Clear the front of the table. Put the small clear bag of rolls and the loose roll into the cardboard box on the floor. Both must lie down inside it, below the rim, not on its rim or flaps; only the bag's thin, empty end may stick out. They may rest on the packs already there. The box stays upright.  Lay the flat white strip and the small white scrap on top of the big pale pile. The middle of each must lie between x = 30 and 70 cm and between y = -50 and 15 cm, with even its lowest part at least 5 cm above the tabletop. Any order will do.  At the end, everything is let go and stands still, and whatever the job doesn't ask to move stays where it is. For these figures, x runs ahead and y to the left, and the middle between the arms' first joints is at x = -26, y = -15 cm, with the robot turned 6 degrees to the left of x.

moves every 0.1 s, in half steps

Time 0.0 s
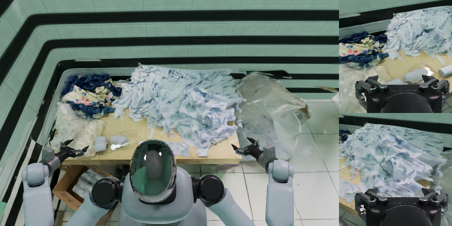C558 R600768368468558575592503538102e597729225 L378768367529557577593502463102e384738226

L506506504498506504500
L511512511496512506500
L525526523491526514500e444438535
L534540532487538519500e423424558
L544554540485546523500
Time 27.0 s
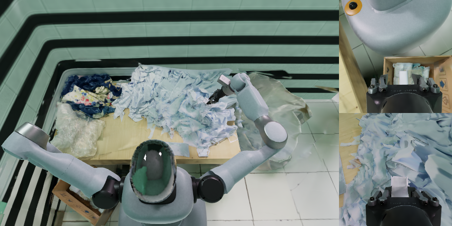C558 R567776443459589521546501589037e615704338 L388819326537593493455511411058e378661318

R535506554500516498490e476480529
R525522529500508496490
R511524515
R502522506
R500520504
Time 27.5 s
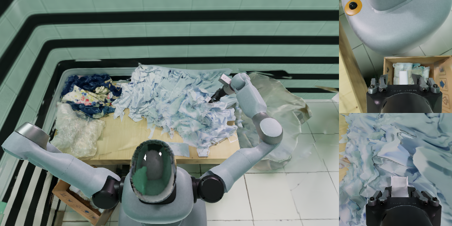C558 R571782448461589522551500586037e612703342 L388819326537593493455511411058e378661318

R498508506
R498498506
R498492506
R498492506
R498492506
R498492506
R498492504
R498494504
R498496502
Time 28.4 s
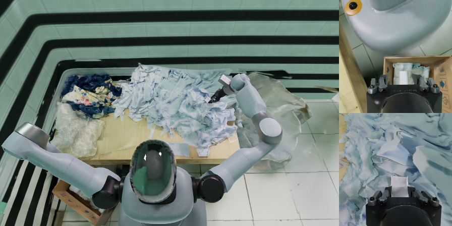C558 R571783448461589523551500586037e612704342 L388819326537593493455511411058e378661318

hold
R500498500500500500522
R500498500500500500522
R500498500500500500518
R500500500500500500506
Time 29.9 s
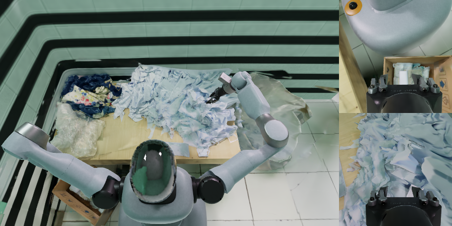C558 R566773442458588522547501588057e614699337 L388819326537593493455511411058e378661318

R426546414500478502500
R417562404500476504500
R413566403500474504500
R417576404498476504500
R419580408500478504500
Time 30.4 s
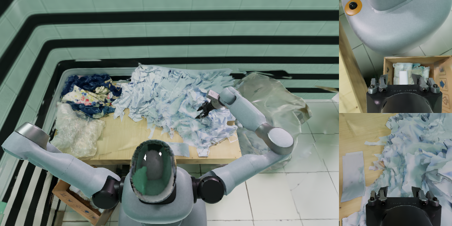C558 R545787420452587514527499596057e619703330 L388819326537593493455511411058e378661318

R423586408498480504500
R425590408498482502500e500514504
R426592412498482502500e495514512
R427594410496482502500
R438586423498484502500
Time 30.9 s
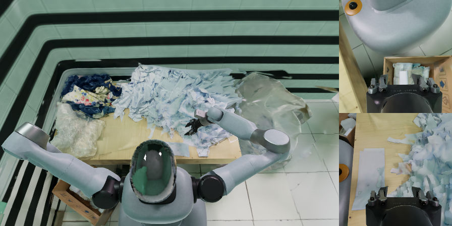C558 R527808401449585507513499599057e619708332 L388819326537593493455511411058e378661318

R448576431498486502500
R464552452498490502500
R476534467498494502500
R491516485
R497508490
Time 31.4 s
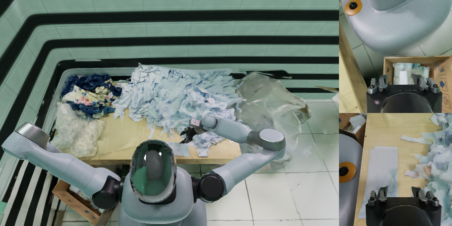C558 R520818393447585504507500600057e618711335 L388819326537593493455511411058e378661318

R498504496
R498502496
R500502496
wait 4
R492510500500498500477
R486518497500500500477
R474532495498500500483
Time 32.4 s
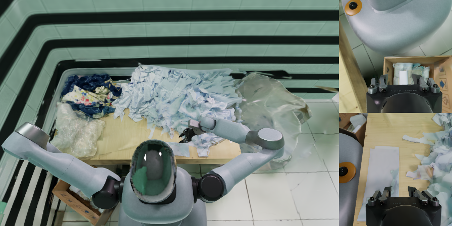C558 R518820392447585504506500600037e617712337 L388819326537593493455511411058e378661318

R466542492498500500495
R470538494
R480530497
R486522503e483496525
R488518503e483492525
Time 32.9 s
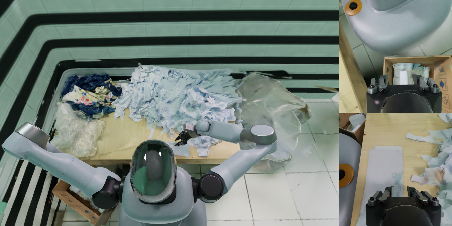C558 R512828390447584503506501600035e613715343 L388819326537593493455511411058e378661318

R498510504
R502504504
R504502504
R504502504
R504502504
R504502504
R504502504
R504502504
R504502502500500498465
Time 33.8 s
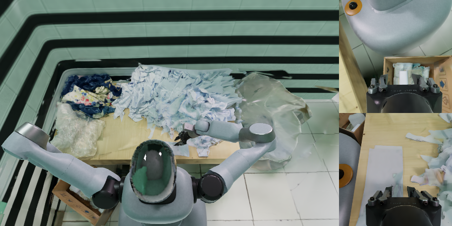C558 R511828391447585503506500600030e611714344 L388819326537593493455511411058e378661318

R502502500500500498465
R502502500500500500476
R498500496500500500492
R498500496500500500492
R500500496500500500492
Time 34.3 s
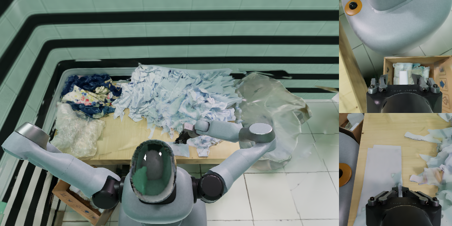C558 R512829392447585504506500600009e611714344 L388819326537593493455511411058e378661318

hold
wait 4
R500488500
R500476500
R498442504
R496414508
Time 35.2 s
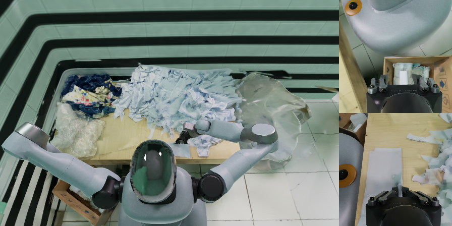C558 R513823390448585502506502600009e613711342 L388819326537593493455511411058e378661318

R495392520504500504492
R499386526504502506492
R504374544505506510492
R507366554505508514492
R511376555507510514492
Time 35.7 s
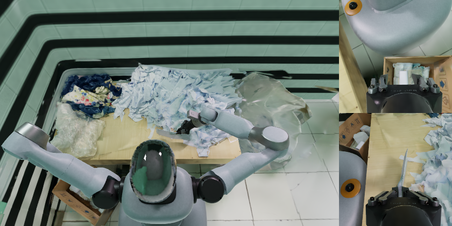C558 R513798394443582503509502600009e617704334 L388819326537593493455511411058e378661318

R513392553507510512492
R508424536504506508492
R505448528504504504492
R501474516
R499486510e498488500
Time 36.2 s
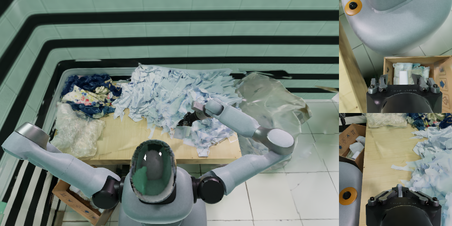C558 R515783401438578508514501599009e619702330 L388819326537593493455511411058e378661318

R500492506e498488500
R500492506
R498492506
R496492506
R498494504
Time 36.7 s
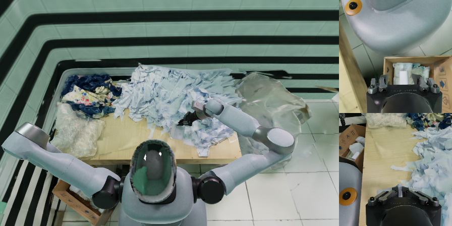C558 R515782402438578508514501599009e619701330 L388819326537593493455511411058e378661318

R500496504
hold
hold
hold
R500488504500500502492
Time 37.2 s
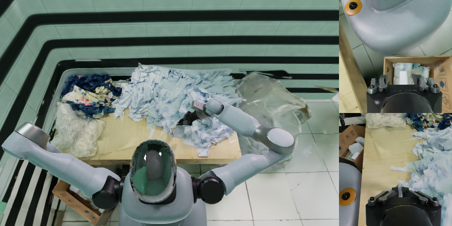C558 R515781402438578508514500599009e619700329 L388819326537593493455511411058e378661318

R502476508
R507448524502504506492
R512424535503508510492
R523406561503512512492
R528398582503516512492
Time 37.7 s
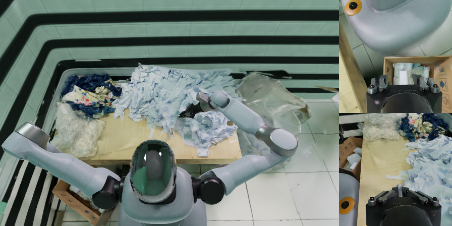C558 R517765410433573512520501598009e619698329 L388819326537593493455511411058e378661318

R535406606502524502492
R538420612498530494492e470450530
R538432620498530492492e460442542
R546446625498530492492
R547456627498532492492
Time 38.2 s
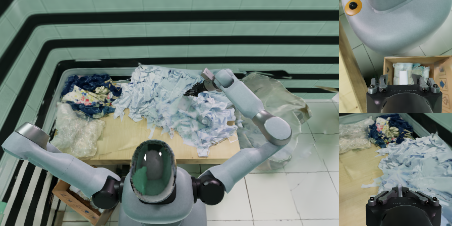C558 R526748439441576527544502590009e610687338 L388819326537593493455511411058e378661318

R547460629496534492492
R545466629496532492492e425450560
R545472631496530492492e412452566
R553500627497528490492
R550518623498528492492
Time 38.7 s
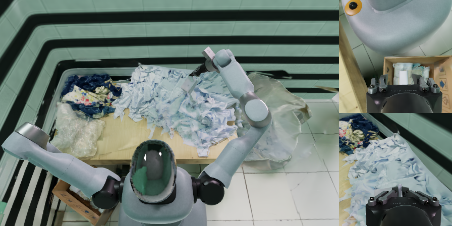C558 R536741470454580539565500576009e592680353 L388819326537593493455511411058e378661318

R541562598496516496492
R532584580498506498492e433542565
R533594560e443546553
R532590548
R522572535
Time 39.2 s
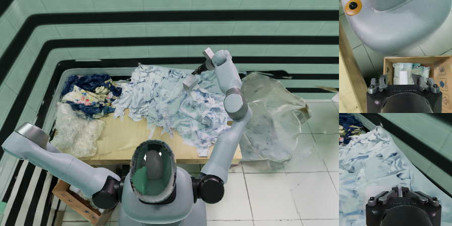C558 R542758487457581540568500573009e578690367 L388819326537593493455511411058e378661318

R515564527
R511550517
R509542511
R506524504
R504514500
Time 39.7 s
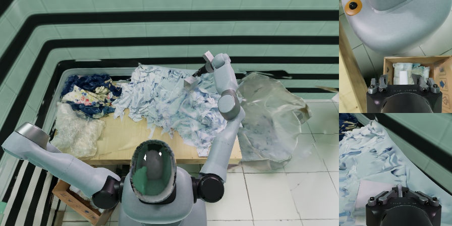C558 R544766491457581541569500572009e574697371 L388819326537593493455511411058e378661318

R502508498
R502508498
R500508496
R500508496
R500506496
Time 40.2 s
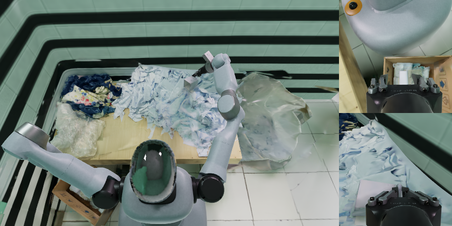C558 R544767491457581541569500572009e574698371 L388819326537593493455511411058e378661318

R502504498
R500504498
hold
hold
R500502498500500500522
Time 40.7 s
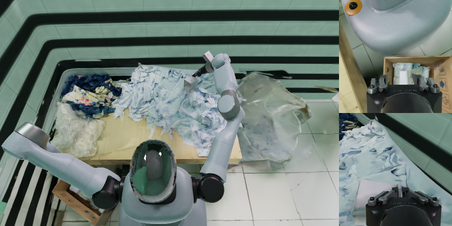C558 R544767491457581540569500572010e574697371 L388819326537593493455511411058e378661318

R500502498500500500522
R502486498500500500518
R506468500500500500506
R518438491
R531414482
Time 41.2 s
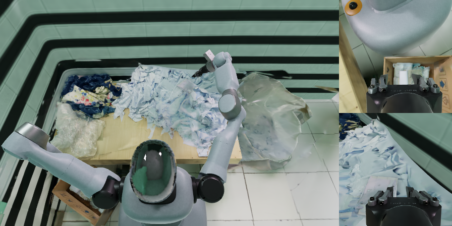C558 R546762488457582539569501573029e577694368 L388819326537593493455511411058e378661318

R561414453
R582428430
R582450424
R568460431e562448429
R543472452e535460450
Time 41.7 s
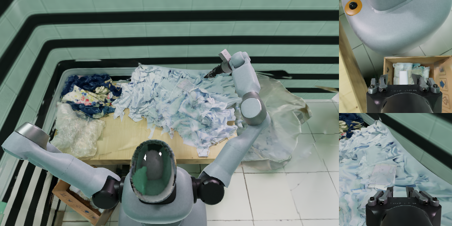C558 R563749473457581539569501573029e593682354 L388819326537593493455511411058e378661318

R534482470
R513488487
R502492496
R498492502
R498492502
R498494502
R498494502
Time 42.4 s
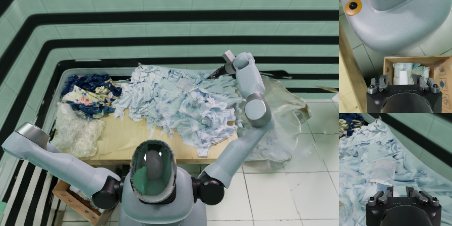C558 R566748470458581539569501573029e595679351 L388819326537593493455511411058e378661318

R498494502
R500496500
hold
hold
hold
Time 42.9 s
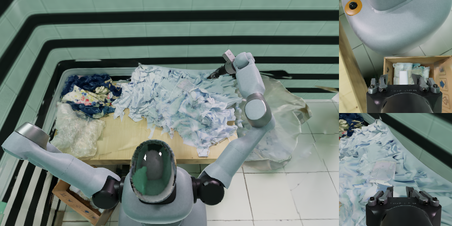C558 R566748470457581540569500573029e595679350 L388819326537593493455511411058e378661318

hold
hold
hold
hold
hold
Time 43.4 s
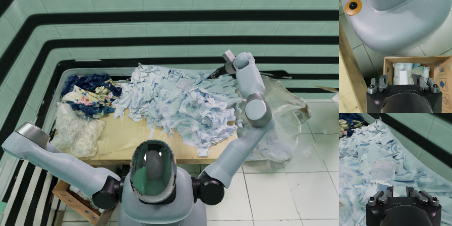C558 R566748470457581540569500573029e595679350 L388819326537593493455511411058e378661318

hold
hold
hold
hold
hold
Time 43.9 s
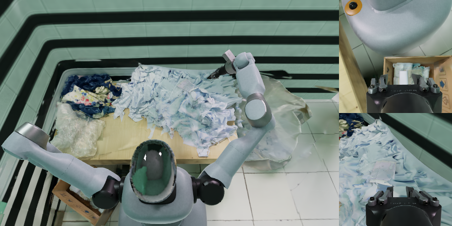C558 R566748470457581540569500573029e595679350 L388819326537593493455511411058e378661318

done
